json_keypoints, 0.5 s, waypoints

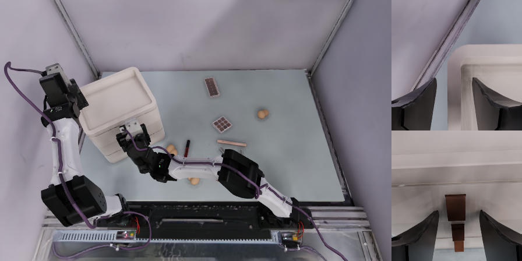R 276 276 188, 87 49 -6, 48 -87 -4, 51. L 355 475 271, 74 43 -51, 50 -86 0, 44. Camera -175 7 949, 51 3 -86, 1 -100 -2
{"right": {"points": [171.7, 217.2, 194.7, 259.1, 306.6, 189.2, 293.6, 244.4, 186.6]}, "left": {"points": [265.2, 423.7, 332.1, 370.7, 447.7, 271.1, 338.4, 503.2, 270.8]}}

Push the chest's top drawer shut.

{"right": {"points": [180.5, 223.7, 200.0, 265.3, 315.3, 191.8, 301.5, 254.3, 191.1]}, "left": {"points": [265.3, 423.5, 332.1, 370.6, 447.6, 270.9, 338.3, 503.0, 270.6]}}
